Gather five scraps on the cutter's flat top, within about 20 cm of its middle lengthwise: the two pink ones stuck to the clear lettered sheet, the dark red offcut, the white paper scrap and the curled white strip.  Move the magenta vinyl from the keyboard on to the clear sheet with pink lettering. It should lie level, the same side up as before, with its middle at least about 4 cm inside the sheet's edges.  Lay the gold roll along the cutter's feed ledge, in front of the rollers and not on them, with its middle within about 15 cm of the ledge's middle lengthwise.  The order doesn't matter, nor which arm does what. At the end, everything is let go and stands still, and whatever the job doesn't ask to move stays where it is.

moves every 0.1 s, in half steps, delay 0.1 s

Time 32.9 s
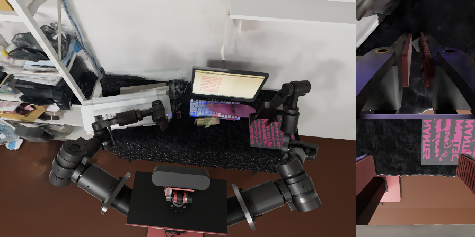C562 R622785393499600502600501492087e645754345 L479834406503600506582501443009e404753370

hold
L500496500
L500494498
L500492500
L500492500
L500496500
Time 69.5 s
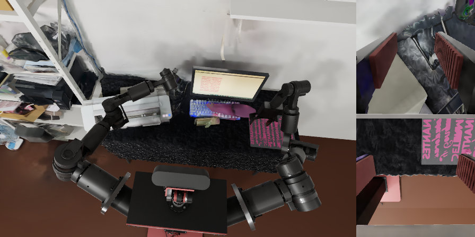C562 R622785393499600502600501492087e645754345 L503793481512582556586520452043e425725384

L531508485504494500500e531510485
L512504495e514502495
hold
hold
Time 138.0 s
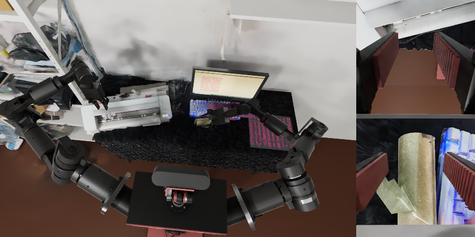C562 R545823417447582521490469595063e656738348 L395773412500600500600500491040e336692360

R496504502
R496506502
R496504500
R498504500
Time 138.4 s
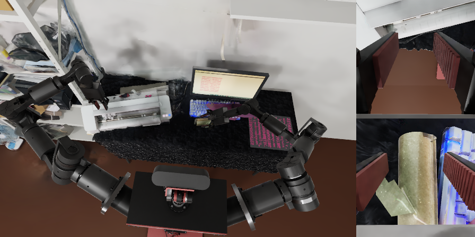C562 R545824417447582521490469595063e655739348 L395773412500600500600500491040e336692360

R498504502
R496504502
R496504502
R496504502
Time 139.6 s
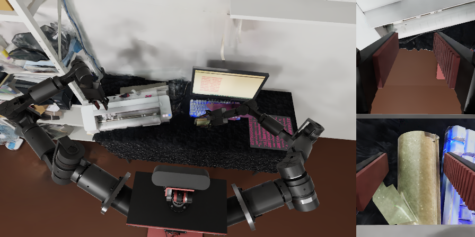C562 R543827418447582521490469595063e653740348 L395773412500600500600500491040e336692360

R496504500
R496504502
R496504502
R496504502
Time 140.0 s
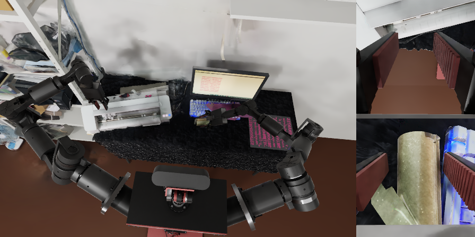C562 R543828418447582521490469595063e652741348 L395773412500600500600500491040e336692360

R496504502
R496504500
R498504500
R498504502
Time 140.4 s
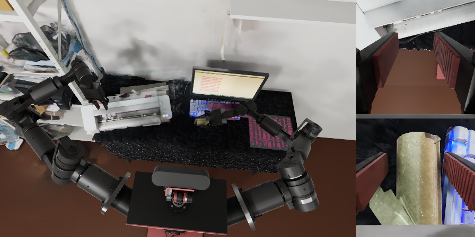C562 R542829418447582521490469595063e652742348 L395773412500600500600500491040e336692360

R498504502
R496504500
R496504502
R496504502
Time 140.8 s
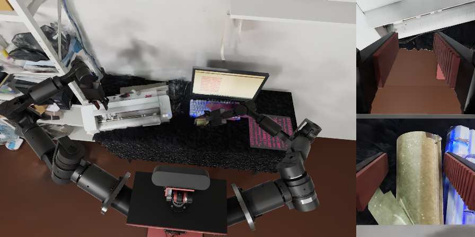C562 R542829418447582521490469595063e651742348 L395773412500600500600500491040e336692360

R496504502
R496504502
R496504502
R496504502
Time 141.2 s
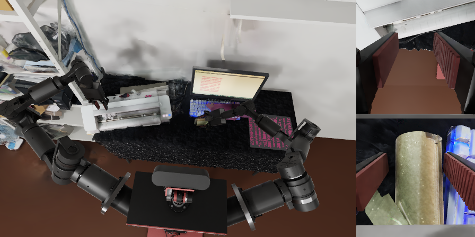C562 R541830419447582521490469595063e650743348 L395773412500600500600500491040e336692360

hold
R498500500500500502494
R500500500500500502494
R500500500500500500488
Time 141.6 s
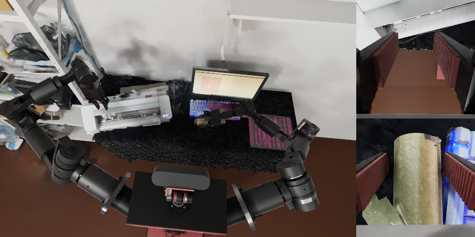C562 R541830419447582521490469594060e650743348 L395773412500600500600500491040e336692360

R500500500500500500488
R498500500500500500488
R500500500500500500488
R502500500500500500488
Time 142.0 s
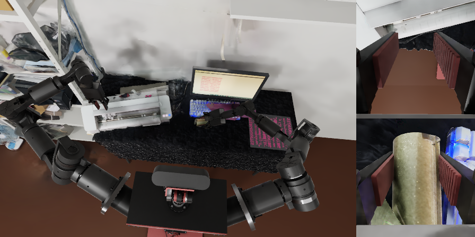C562 R541830419447582521490469595042e650743348 L395773412500600500600500491040e336692360

R500500500500500500488
R500500500500500500488
R500500500500500500494
R500500500500500500494
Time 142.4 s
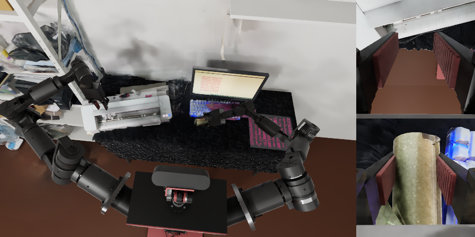C562 R541830419447582521490469595039e650743348 L395773412500600500600500491040e336692360

R500500500500500500494
R500500500500500500504
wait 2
R499484494
R499466488
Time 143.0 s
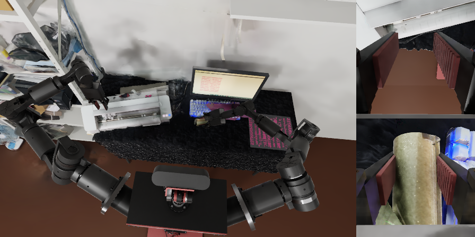C562 R541830419447582521490469595039e650742348 L395773412500600500600500491040e336692360

R499448486
R501438488
R499446490
R499458494
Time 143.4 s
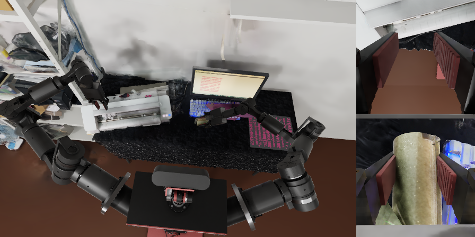C562 R541821415447582521490470595039e654738349 L395773412500600500600500491040e336692360

R500478498
R500492502
hold
hold
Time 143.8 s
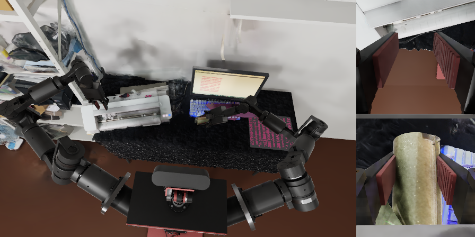C562 R540817415447582521490469595039e653736351 L395773412500600500600500491040e336692360

R480494498e487504507
R427480496e452512524
R359456492502498504500e403516545
R302424483508496503500e363510558
R270396468514496503500e326494559
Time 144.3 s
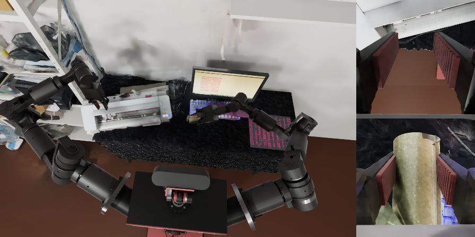C562 R521810415447582523492469595039e640737356 L395773412500600500600500491040e336692360

R257370453520494504500e310474551
R270358440524496504500e308456535
R301360433524498504500e325448515
R348382437522498504500e363450500
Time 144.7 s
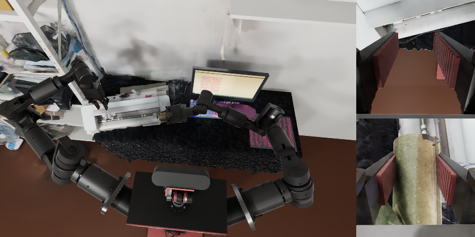C562 R475784405445577533493456590039e605733365 L395773412500600500600500491040e336692360

R410424456516498505500e417466495
R464468479508498501500e470486497
R494494495
hold
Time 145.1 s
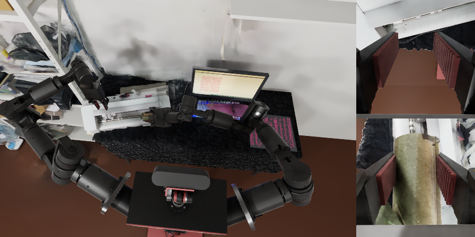C562 R459771397443572540494448585039e588727365 L395773412500600500600500491040e336692360

hold
hold
R494504505e498502498
R479514512500498502500e490506495
R460528522e477510488
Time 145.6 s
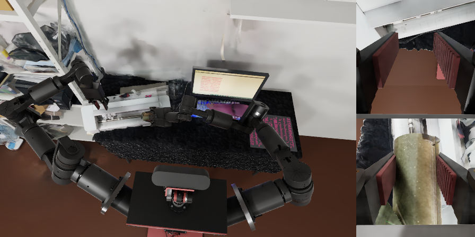C562 R458772398444572540494448585039e587727365 L395773412500600500600500491040e336692360

R448544531498498502500e464514481
R441560535500498504500e456516476
R441574537e451518470
R447584533502498500500e445516467
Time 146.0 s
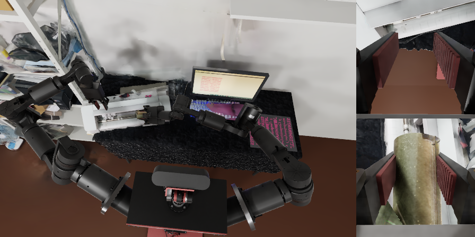C562 R447782406441570540493447585039e580729361 L395773412500600500600500491040e336692360

R452592526504498498500e445516465
R462594521506498495500e447514462
R473590512506498495500e455512464
R484578505504498496500e463510471
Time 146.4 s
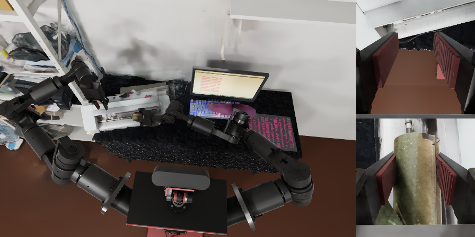C562 R438800412442570541491444582039e570732354 L395773412500600500600500491040e336692360

R490560501504496496500e474506476
R494536499e485504485
R498514498e494500495
hold
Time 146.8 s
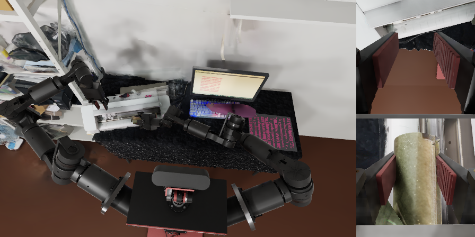C562 R436811413443571542488442581039e565734349 L395773412500600500600500491040e336692360

hold
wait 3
R500502502
R500504502
R498504502
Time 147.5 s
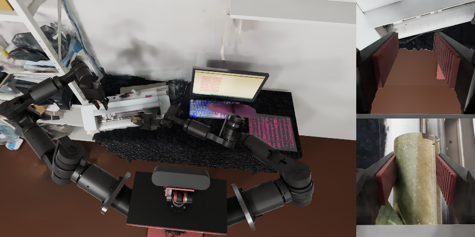C562 R437812413443571542488442581039e564734349 L395773412500600500600500491040e336692360

R498504502
R500506502
R500504504
R498504504
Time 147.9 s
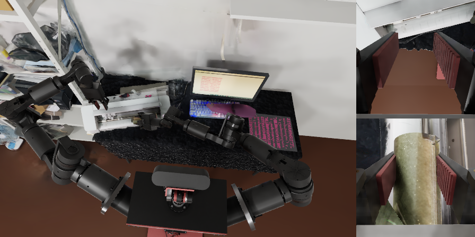C562 R437813413443571542487442580039e564734349 L395773412500600500600500491040e336692360

R498504502
R498502502
R500504504
R500504504
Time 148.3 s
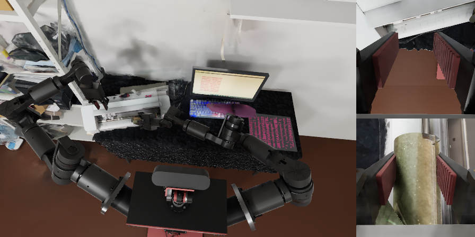C562 R437814414443571542487442580039e563733348 L395773412500600500600500491040e336692360

R500504502e496488502
R498504502e494488503
R498502504
R500502504
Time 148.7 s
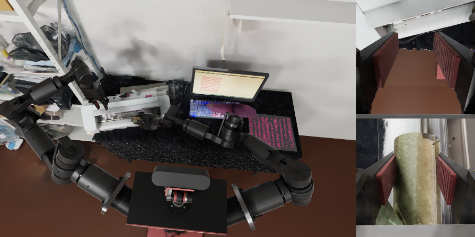C562 R436815414443571542488442581039e562732349 L395773412500600500600500491040e336692360

R500504504
R498504504
hold
R500502500
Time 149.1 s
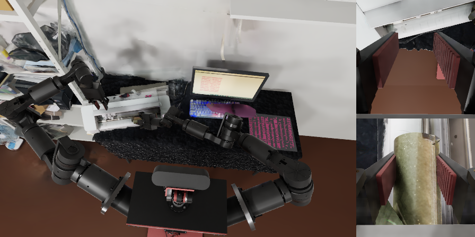C562 R436816415443571542487442581039e562732348 L395773412500600500600500491040e336692360

R500504502
R500504504
R500504504
R498504502
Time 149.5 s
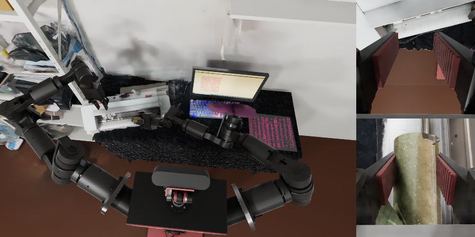C562 R436816415443571542487442580039e561732348 L395773412500600500600500491040e336692360

R498504502
R500504502
R500500500
hold
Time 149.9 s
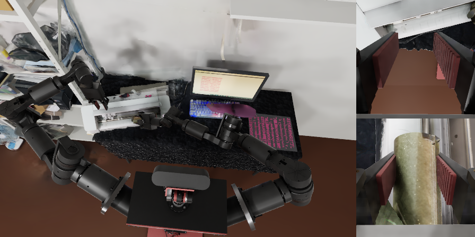C562 R436817416443571542487442580039e560731347 L395773412500600500600500491040e336692360

hold
hold
R500500500500500500518
R500500500500500500518
R500500500500500500514
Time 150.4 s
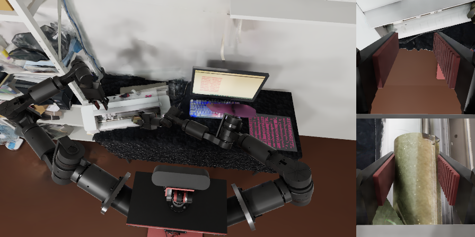C562 R436817416443571542487442580047e560731347 L395773412500600500600500491040e336692360

hold
hold
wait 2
R513484491
R527468482
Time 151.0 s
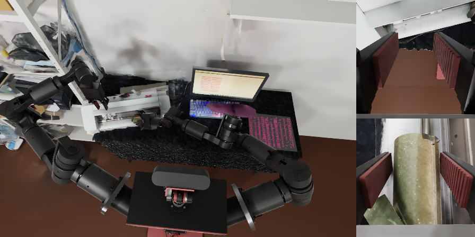C562 R436816415443570542488443581055e562731348 L395773412500600500600500491040e336692360

R541450484
R551440488
R551432506502498500522
R546430520502498500522
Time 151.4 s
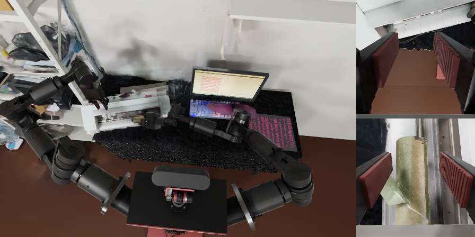C562 R443804411442570541488443581058e575732356 L395773412500600500600500491040e336692360

R546432526502500500515
R544428526
R544430526
R542430526
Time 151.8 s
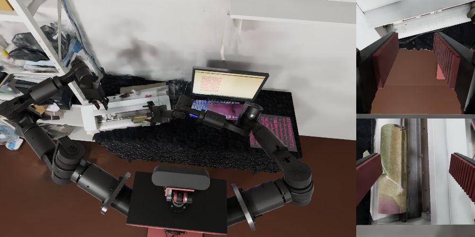C562 R453791416442570542487442580075e585728363 L395773412500600500600500491040e336692360

R536442521
R528454518
R515476511
R504492504
